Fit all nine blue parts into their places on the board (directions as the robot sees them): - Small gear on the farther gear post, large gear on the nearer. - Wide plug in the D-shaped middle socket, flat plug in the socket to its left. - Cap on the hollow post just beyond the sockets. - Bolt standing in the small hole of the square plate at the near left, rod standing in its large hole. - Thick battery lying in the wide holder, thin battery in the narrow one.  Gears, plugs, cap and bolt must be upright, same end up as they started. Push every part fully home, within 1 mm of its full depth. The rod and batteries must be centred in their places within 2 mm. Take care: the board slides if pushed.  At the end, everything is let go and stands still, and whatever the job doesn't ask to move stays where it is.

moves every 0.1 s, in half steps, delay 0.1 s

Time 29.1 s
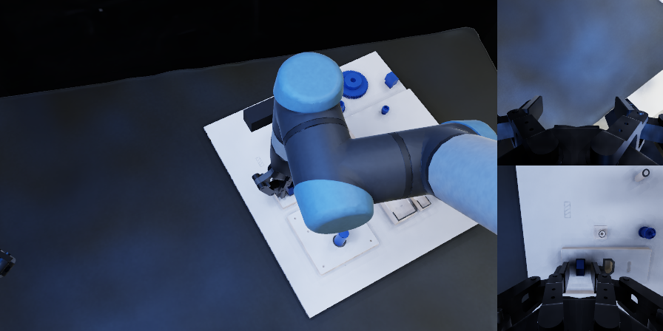C564 R519682327500600499589500546028 L433615283501600499586499448085

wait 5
R500486500
R500474500
R499466502
R499466502
R499472502
R499484502
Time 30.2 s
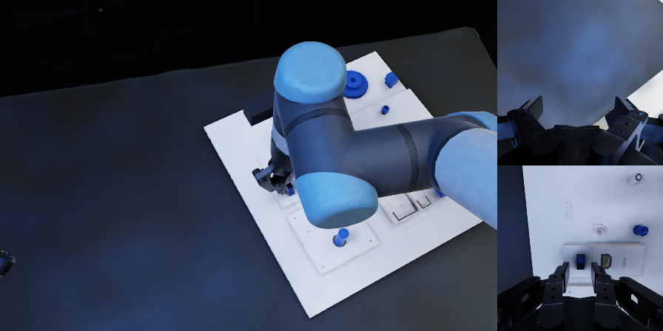C564 R519676327500600499589500546028 L433615283501600499586499448085

R499494502
R499496504
R499496502
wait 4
R522502544
R572508620
R599514649
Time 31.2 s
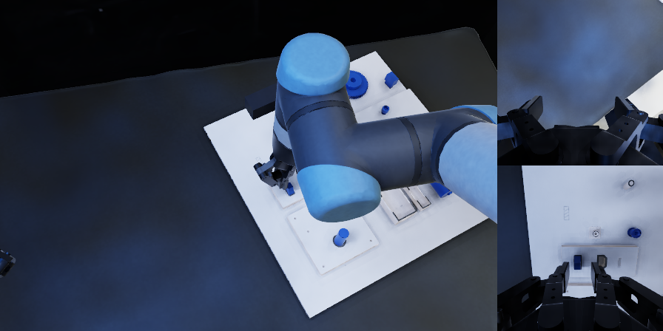C564 R526676339500600500589500546028 L433615283501600499586499448085

R569512594
R523506526
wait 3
R500506500
R502510501
R502514501
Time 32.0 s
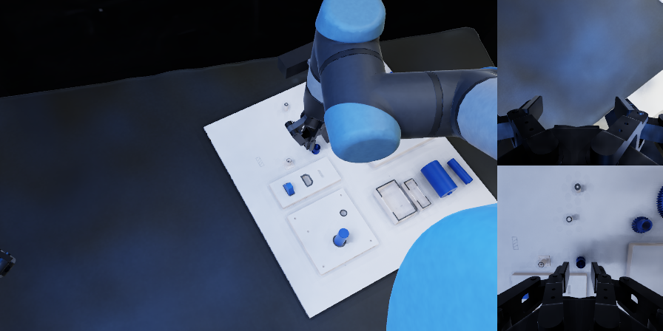C564 R531678347500600500589500546028 L433615283501600499586499448085

R500514500
R501514498
R501512498
R501512498
R501512498
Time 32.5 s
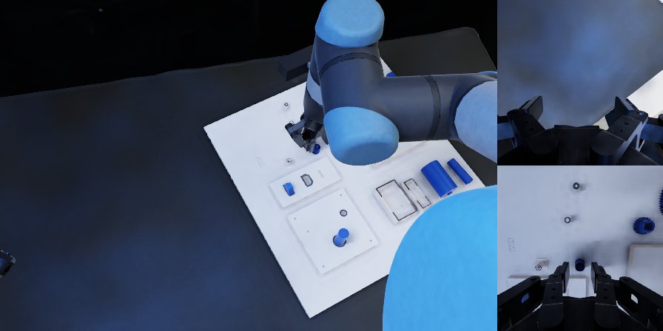C564 R532679347500600500589500546028 L433615283501600499586499448085

R501512498
R499512498
R499510498
R501510498
R501510498
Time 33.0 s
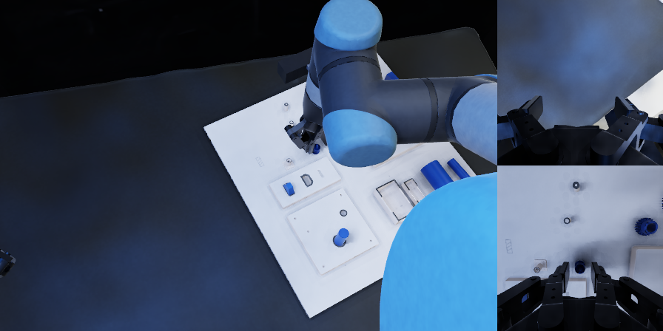C564 R532681347500600500589500546028 L433615283501600499586499448085

R501510498
R499510496
R499510496
R499510496
R501510498
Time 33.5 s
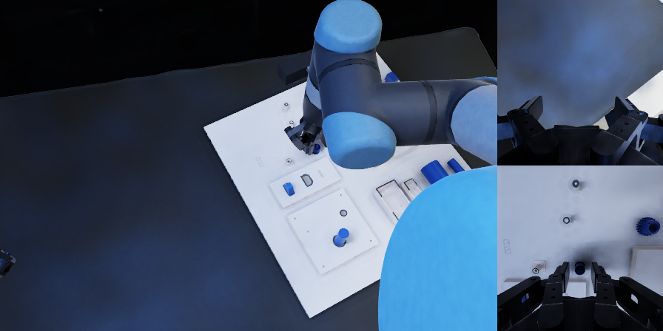C564 R532682347500600500589500546028 L433615283501600499586499448085

R501510498
R501510498
R499508498
R499506498
R499504498
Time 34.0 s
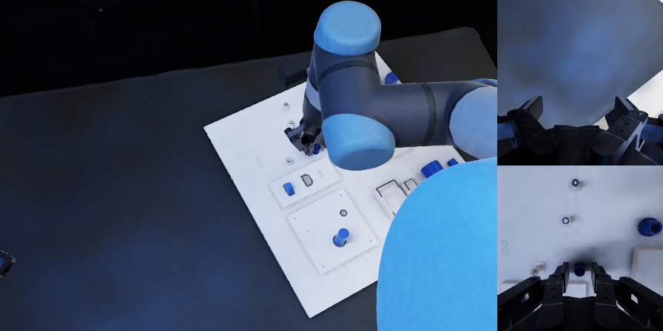C564 R532683347500600500589500546028 L433615283501600499586499448085

R501504498
R501504498
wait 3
R500502500500500500472
R500502500500500500472
R500500500500500500474
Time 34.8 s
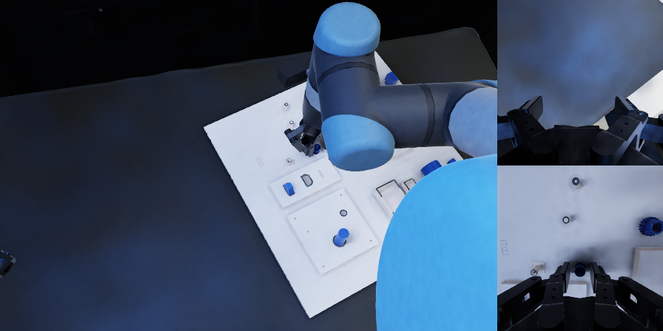C564 R532683347500600500589500546013 L433615283501600499586499448085

R501500498500500500487
R501500498500500500488
R500500500500500500488
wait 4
R500488500
R500476500
R500470500
R499480502
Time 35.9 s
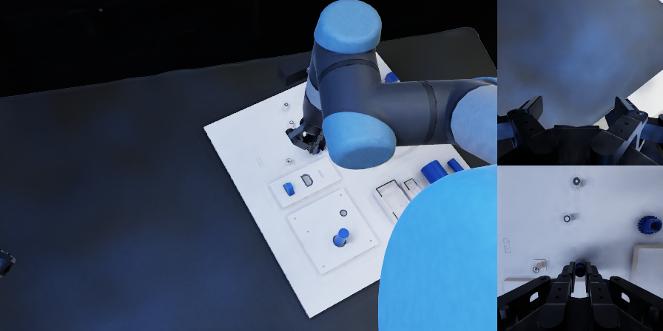C564 R532681347500600499589500546012 L433615283501600499586499448085

R499488504
R499494504
R499494504
R499494504
R499494504
R499496502
hold
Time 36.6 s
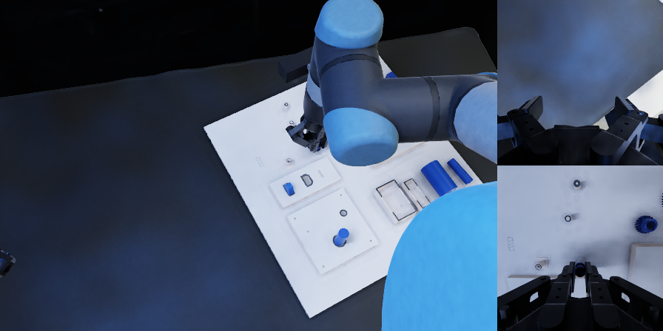C564 R532680347500600499589500546012 L433615283501600499586499448085

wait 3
R474494488
R426484463
R406480450
R438488464
R483496488
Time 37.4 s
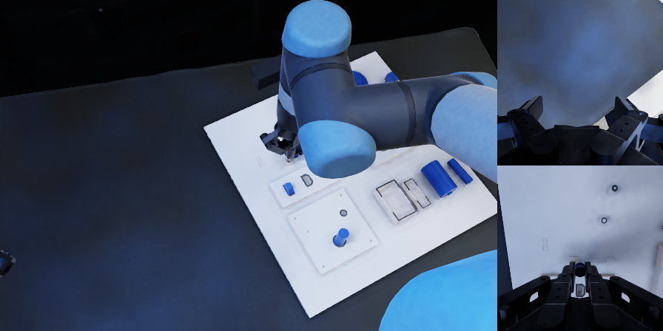C564 R519676341500600500589500546012 L433615283501600499586499448085

R501502498
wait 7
R501504498
R501504498
R501506498
R500506500
R500506500
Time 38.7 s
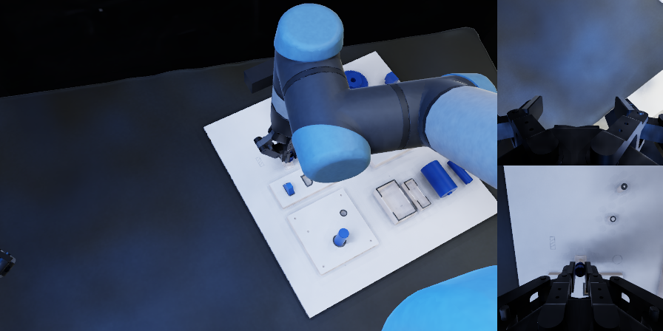C564 R519677340500600500589500546012 L433615283501600499586499448085

R500506500
R500506500
R500506500
R499504502
R499506502
